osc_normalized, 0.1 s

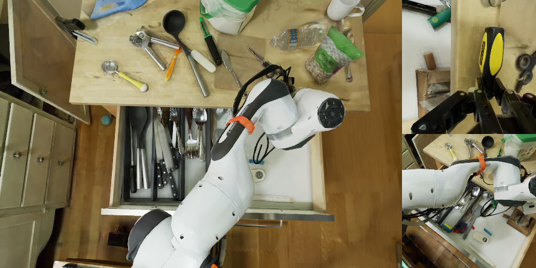R 743 -445 241, 42 10 -90, 90 6 43, 21. Camera 412 -212 1127, 19 2 -98, 10 -100 0

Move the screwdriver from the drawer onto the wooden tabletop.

[0.000, 0.000, 0.000, 0.000, 0.000, 0.000, 0.99]
